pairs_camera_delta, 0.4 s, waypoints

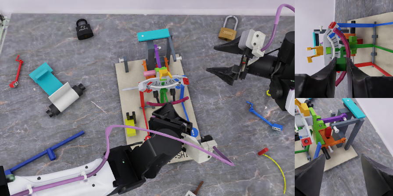R 179 -106 773, -92 -29 26, 34 -93 16, 60. L 60 30 740, 50 -55 67, 8 80 60, 15. Camera 868, -1 -42 -91

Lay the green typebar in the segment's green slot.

R: position x=+0 y=+0 z=+0 grip=+1 | L: position x=+2 y=+1 z=+3 rotation rx=-0.4 ry=+0.3 rz=+0.3 grip=-15
